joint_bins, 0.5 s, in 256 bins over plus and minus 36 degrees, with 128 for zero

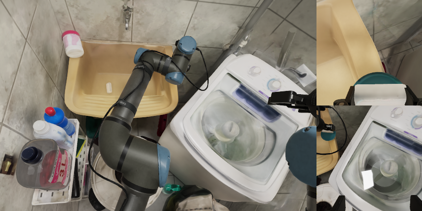R joints -81 -92 -71 -84 88 5, 607 -264 1310, 41 2 -91, 6 -100 0, 88. L joints -94 -159 -25 -68 93 -2, 959 32 882, 34 1 -94, -3 -100 -2, 67. Camera 285 91 1721, 45 -3 -89, 24 -96 15

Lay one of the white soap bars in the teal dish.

128 128 128 128 128 128 255 128 128 126 130 128 128 76
